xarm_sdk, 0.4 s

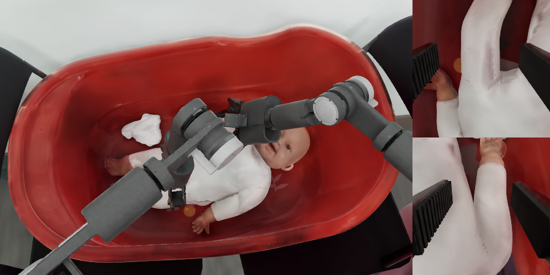R 637 -16 112, 34 50 -79, 94 -20 28, 51. L 520 104 110, 2 16 -99, 100 4 3, 67. Camera 175 76 1104, 41 -6 -91, -15 -99 0
right.set_servo_cartesian([636.9, -16.0, 112.2, 160.5, -32.5, 88.9])
right.set_gripper_position(582)
left.set_servo_cartesian([519.7, 104.4, 110.5, 178.5, -9.1, 92.7])
left.set_gripper_position(763)

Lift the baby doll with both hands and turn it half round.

right.set_servo_cartesian([651.2, -2.9, 98.8, 158.5, -32.1, 90.4])
right.set_gripper_position(599)
left.set_servo_cartesian([517.1, 100.7, 91.2, 176.3, -9.4, 93.3])
left.set_gripper_position(776)
